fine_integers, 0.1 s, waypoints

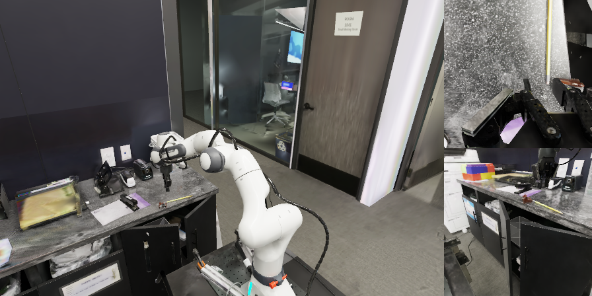R 762 109 86, 3 3 -100, -98 18 -2, 34. Camera -542 554 923, 77 -49 -40, -54 -84 0
76246,10947,8587,-19821,23870,21,3413

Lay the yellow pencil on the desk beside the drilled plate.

73685,6895,5648,-20596,23644,35,3430
